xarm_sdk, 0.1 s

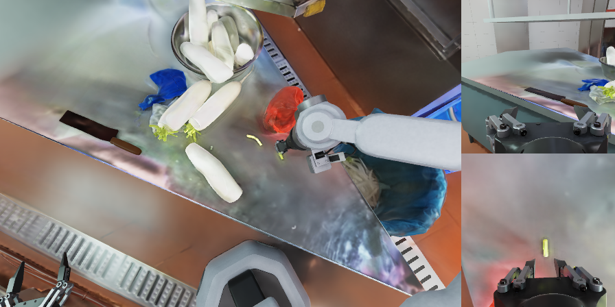R 424 -323 43, 18 -2 -98, 12 99 0, 31. L 420 330 197, 93 -26 -27, -27 -96 1, 90. Camera 282 -60 770, 27 -14 -95, -47 -88 0
right.set_servo_cartesian([424.5, -323.5, 43.2, 179.9, 10.5, 173.2])
right.set_gripper_position(293)
left.set_servo_cartesian([420.0, 329.9, 196.7, 177.0, -74.4, -12.6])
left.set_gripper_position(850)

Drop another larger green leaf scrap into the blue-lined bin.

right.set_servo_cartesian([424.2, -318.8, 40.3, 180.0, 10.5, 175.3])
right.set_gripper_position(303)
